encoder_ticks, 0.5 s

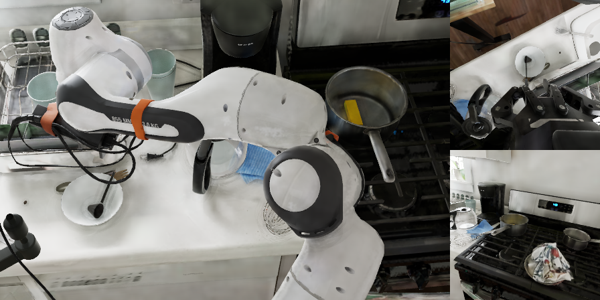R joints -33 48 87 -103 -45 103 82, 487 366 184, -6 8 -99, 29 96 6, 44. Camera -202 42 1183, 58 4 -82, 7 -100 0
1676,2592,3037,872,1540,3224,2976,44

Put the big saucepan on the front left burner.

1670,2579,3036,873,1555,3211,2958,44
